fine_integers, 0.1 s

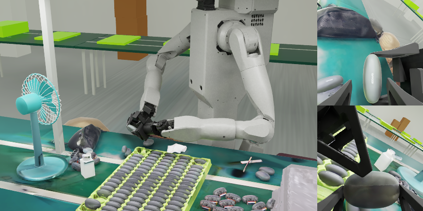R 488 15 124, 62 78 -8, 71 -52 48, 70. L 489 52 139, 43 -85 -31, -71 -52 47, 45. Camera 964 1699 890, -32 -88 -34, -94 34 0
48825,1474,12371,-16328,-13707,-19326,6986,48860,5231,13856,19328,-5845,10106,4464

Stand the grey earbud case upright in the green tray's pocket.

48822,1447,12349,-16334,-13710,-19313,6326,49138,4358,13556,19321,-5855,9966,4519
